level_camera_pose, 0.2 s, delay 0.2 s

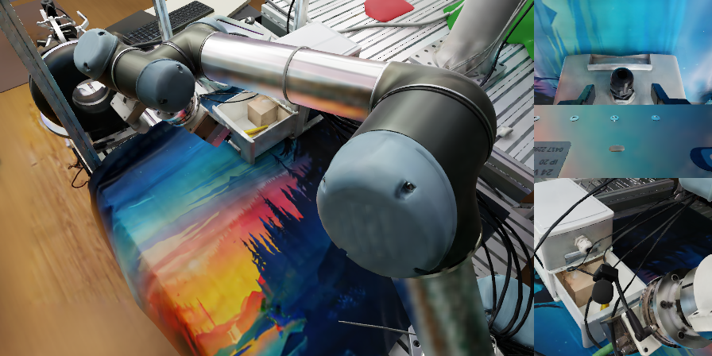R -101 621 593, 43 83 36, -65 0 76, 59. Camera 713, 3 81 58, 100 -3 0
R475655398543583536435500576059

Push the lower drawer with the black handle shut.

R475663398543582538434500575060
